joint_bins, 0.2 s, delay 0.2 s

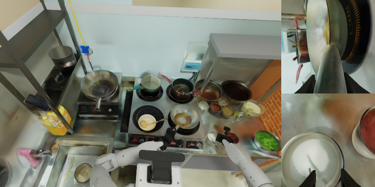R joints 10 -77 12 98 -101 -26 -33, 546 -591 -17, 57 -21 -80, -34 -94 0, 31. L joints 32 22 -65 -114 -57 39 38, 517 -168 109, 76 -53 -38, -37 14 -92, 34. Camera -42 76 1209, 64 3 -77, 7 -100 2

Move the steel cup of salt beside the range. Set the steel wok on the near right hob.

149 111 120 135 118 145 134 92 123 126 133 128 123 124 131 188
